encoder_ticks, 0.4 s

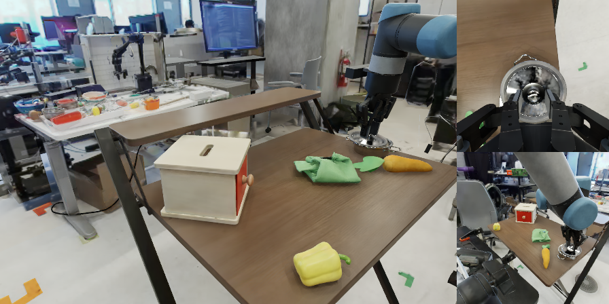R joints -211 -45 97 -147 -89 -19, 642 -220 60, 9 -3 -99, -21 -98 1, 31. Camera 354 556 322, 69 -61 -39, -68 -73 -4
-349,1531,3154,372,1038,1835,31

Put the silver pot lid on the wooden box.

-349,1535,3154,369,1038,1835,28
